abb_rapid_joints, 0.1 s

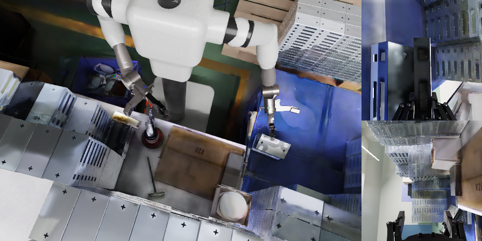R joints -37 28 -26 -106 81 17 30, 209 26 338, 51 86 0, 0 0 -100, 69. L joints 46 27 -13 -58 -116 6 -38, 109 588 116, 81 34 -47, 52 -6 85, 28. Camera 537 180 1288, -32 -8 -94, -26 97 0
T_ROB_R: MoveAbsJ [-36.7,27.7,-26.5,-105.8,80.6,17.2,30.2], vmax, fine, tool0;
T_ROB_R: g_MoveTo 68.8;
T_ROB_L: MoveAbsJ [46.1,27.0,-12.8,-57.6,-116.2,6.1,-37.7], vmax, fine, tool0;
T_ROB_L: g_MoveTo 28.0;

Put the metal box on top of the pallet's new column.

T_ROB_R: g_MoveTo 69.9;
T_ROB_L: MoveAbsJ [45.7,27.0,-12.7,-57.1,-116.1,6.1,-37.9], vmax, fine, tool0;
T_ROB_L: g_MoveTo 40.8;
